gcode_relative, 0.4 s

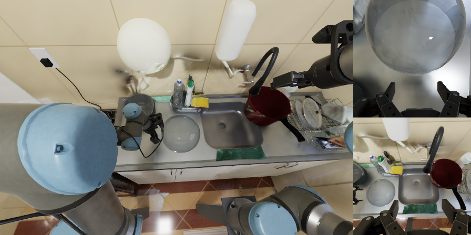R 379 -379 526, 49 -2 -87, -1 -100 2, 88. L 438 74 59, 5 -30 -95, -98 -18 0, 88. Camera 76 1 852, 52 -5 -85, -6 -100 3

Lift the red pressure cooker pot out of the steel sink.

T2 G91 G1 X0.4 Y-2.2 Z-11.0
